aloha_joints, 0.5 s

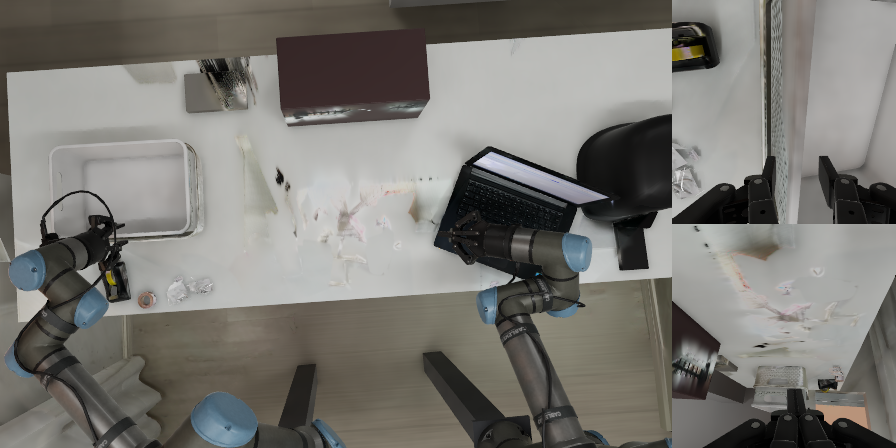R joints -82 -107 -106 -27 138 121, 611 -150 248, 20 77 -61, -98 20 -7, 0. L joints -47 -125 -66 -79 70 -46, 686 644 179, 25 -24 -94, 97 2 25, 40. Camera 611 111 1552, 4 -1 -100, -9 -100 0
[-0.814, -2.189, -1.156, -1.376, 1.213, -0.795, 0.45, -1.424, -1.874, -1.851, -0.474, 2.406, 2.119, 0.00]

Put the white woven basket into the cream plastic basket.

[-0.804, -2.166, -1.066, -1.492, 1.214, -0.784, 0.45, -1.424, -1.874, -1.851, -0.474, 2.406, 2.119, 0.00]
